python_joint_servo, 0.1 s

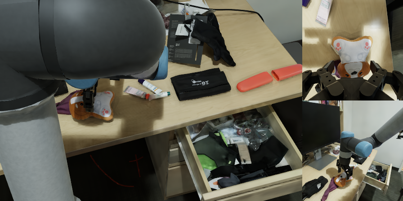R joints -200 -76 126 -140 -84 88, 480 -2 63, 4 10 -99, -95 31 0, 85. Camera -194 32 851, 60 -19 -78, -30 -95 0
arm.servo_j([-3.487, -1.330, 2.205, -2.446, -1.458, 1.544])
arm.gripper.move(0.085)

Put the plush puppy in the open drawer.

arm.servo_j([-3.473, -1.308, 2.208, -2.470, -1.484, 1.558])
